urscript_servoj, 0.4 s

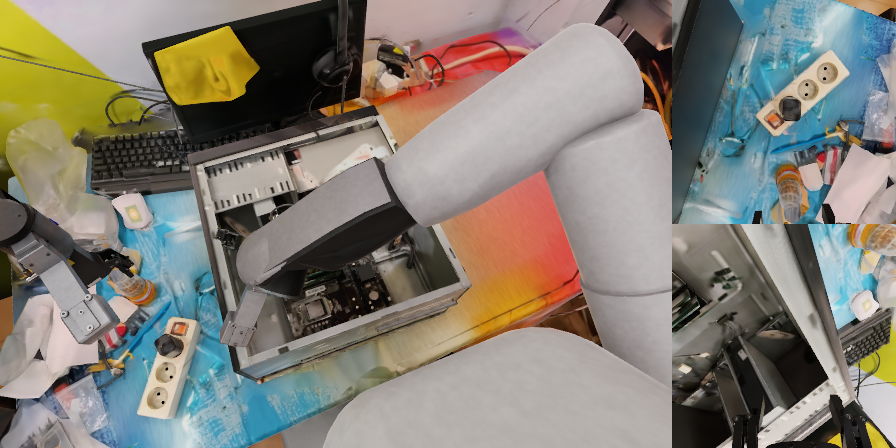R joints 120 -3 -125 -101 32 41 27, 442 110 211, 60 18 -78, 42 76 50, 62. L joints -124 51 136 -82 -8 -50 -71, 443 337 228, -1 1 -100, -34 94 1, 59. Camera 119 68 832, 42 -18 -89, -39 -92 0
servoj([2.0906, -0.0508, -2.1873, -1.7598, 0.5660, 0.7122, 0.4751]) # right
rq_move(32) # right
servoj([-2.1655, 0.8932, 2.3762, -1.4237, -0.1483, -0.8682, -1.2311]) # left
rq_move(40) # left

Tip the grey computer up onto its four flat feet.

servoj([2.0327, -0.0719, -2.1786, -1.7068, 0.4154, 0.7118, 0.5249]) # right
rq_move(31) # right
rq_move(37) # left
